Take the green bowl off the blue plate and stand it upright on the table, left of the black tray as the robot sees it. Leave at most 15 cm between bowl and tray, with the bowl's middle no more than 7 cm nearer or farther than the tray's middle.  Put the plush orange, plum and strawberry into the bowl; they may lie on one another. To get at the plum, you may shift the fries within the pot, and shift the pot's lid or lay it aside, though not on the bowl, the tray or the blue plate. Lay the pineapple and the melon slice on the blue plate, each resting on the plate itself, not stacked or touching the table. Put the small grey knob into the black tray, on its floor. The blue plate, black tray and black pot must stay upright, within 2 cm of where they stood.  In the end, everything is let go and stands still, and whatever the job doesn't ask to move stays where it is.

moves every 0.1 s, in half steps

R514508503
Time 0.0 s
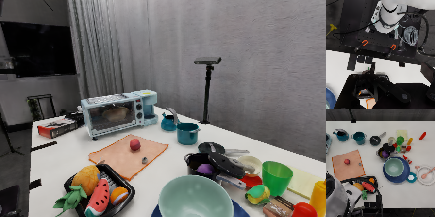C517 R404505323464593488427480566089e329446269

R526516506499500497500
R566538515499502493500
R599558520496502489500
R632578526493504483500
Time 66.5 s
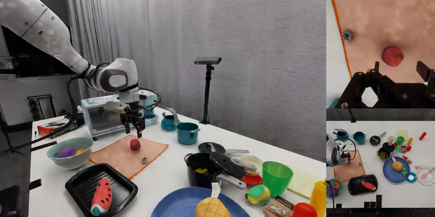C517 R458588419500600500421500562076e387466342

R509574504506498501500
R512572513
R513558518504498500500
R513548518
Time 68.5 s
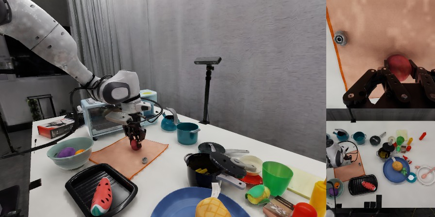C517 R459599419500600500421500562043e389472346

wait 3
R496484491497498501490
R493466483496498500490
R486426479496492500490
R479388480496486498490
R446356478498476499490
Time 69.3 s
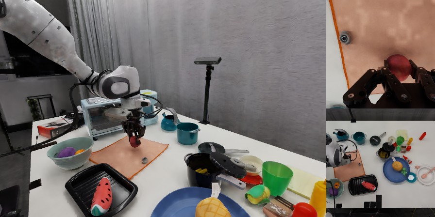C517 R458592419499600498419500558043e387468343

R417342470501470498490
R379366460503466495490
R353394449506464492490
R327434439504468493490
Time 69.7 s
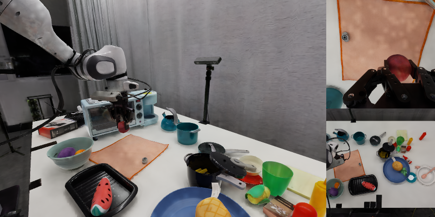C517 R444574417499600499411499545043e378456334

R316460431504472493490
R313480427504476493490
R315490428504482493490
R331504431506486492490
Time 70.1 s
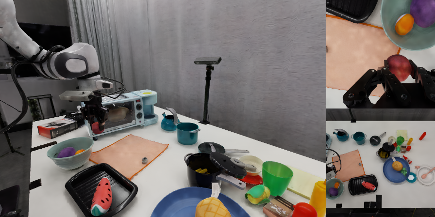C517 R417573411498600499406499534043e368447322

R348516438506490492490
R393540454507496495490
R432562471506502496490
R470566483506502496490
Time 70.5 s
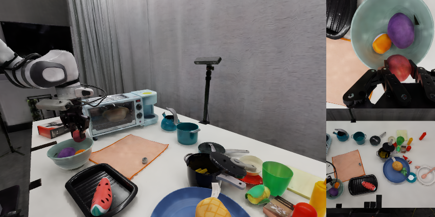C517 R401580405498600500405498531043e363444318

R490564493505500498490
R496552500
R497540505
R498518504502498496490
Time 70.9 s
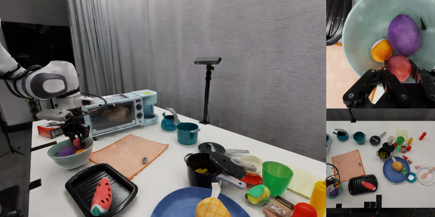C517 R401588403498600499405499531043e365446322

R496502498
R497492501
R496490503
R496490503502498496519
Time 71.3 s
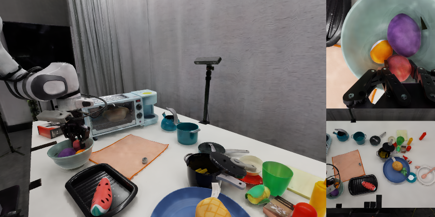C517 R400589403498600499405499531043e365447323

R496490503502498496519
R496490503502498496519
R496490503502498496513
R499490502
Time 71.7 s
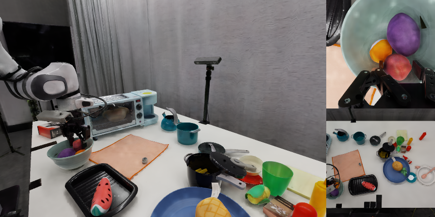C517 R400589403498600499405499531062e365446323

R499490502
R501492498
R501494498
R500498496
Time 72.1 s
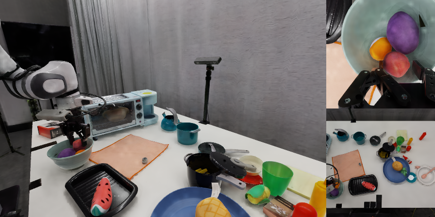C517 R400587404500600499405500530062e365446322

R500500496
R498502495
R498502495
hold
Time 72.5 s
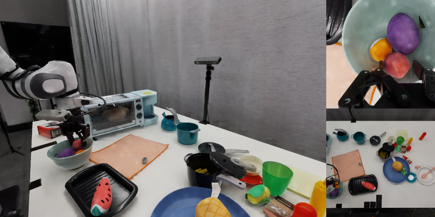C517 R400588403500600499405500531062e365446322

hold
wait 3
R501486503
R501474503
R504450497500494500500
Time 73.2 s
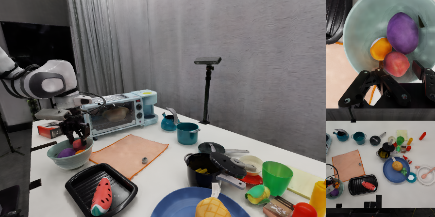C517 R400586404500600501405500530062e364445320

R504432491500490500500
R524428461497482501514
R546432431496474503514
R571450393496470503513
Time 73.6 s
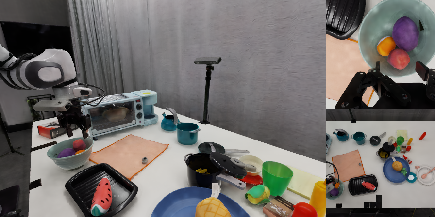C517 R405577400501600501403501524075e363443312

R591464367496468503500
R599482350496466503500
R600492349496464503500
R596506351498462504500
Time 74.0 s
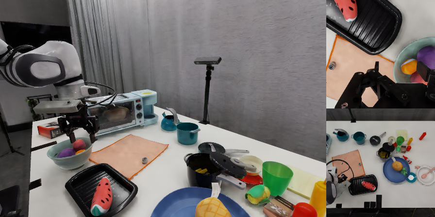C517 R421574379501600500400501509076e362441302

R594516357498462504500
R596528362501462503500
R597536367502462501500
R594538379502468501500
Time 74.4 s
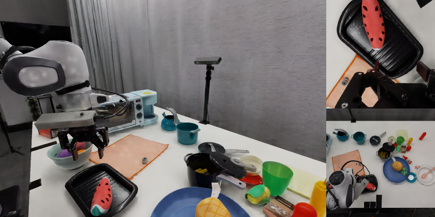C517 R436577357500600500400500493076e364440297

R589538388500472500500
R571534419500478500500
R556528445500484500500
R535520475499490502500
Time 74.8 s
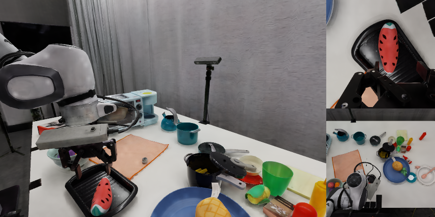C517 R445581343500600500401500484076e367441297

R523514494499492502500
R518508504
R517506506
R517506506
